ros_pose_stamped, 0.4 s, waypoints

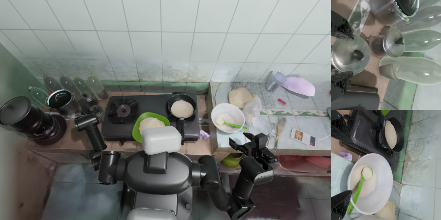R 269 -441 387, 75 33 -57, 39 -92 -1, 92. L 491 570 190, 65 27 -71, 39 -92 1, 61. Camera -128 -41 1395, 47 3 -88, 6 -100 0
right_pose: {position: {x: 0.2692, y: -0.4413, z: 0.3870}, orientation: {x: -0.868, y: -0.174, z: -0.454, w: 0.099}}
right_gripper: {position: 0.0924}
left_pose: {position: {x: 0.4912, y: 0.5696, z: 0.1900}, orientation: {x: -0.907, y: -0.183, z: -0.373, w: 0.072}}
left_gripper: {position: 0.0614}

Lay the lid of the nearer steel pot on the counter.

left_pose: {position: {x: 0.5163, y: 0.5846, z: 0.1468}, orientation: {x: -0.906, y: -0.185, z: -0.375, w: 0.073}}
left_gripper: {position: 0.0603}
